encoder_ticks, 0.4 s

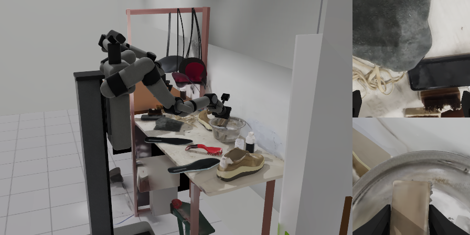R joints -27 -15 -19 -61 -7 38 -20, 647 100 120, 58 51 -63, 65 -76 -1, 33. L joints -23 104 -27 -116 -7 -23 -64, 357 405 200, 0 0 -100, -87 49 0, 89. Camera -363 -1632 837, 35 87 -34, 93 -37 0
1743,1879,1831,1350,1972,2483,1820,33,1788,3233,1746,723,1964,1783,1324,89

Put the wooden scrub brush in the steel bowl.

1748,1856,1851,1411,1945,2430,1826,0,1788,3233,1746,723,1964,1783,1324,89
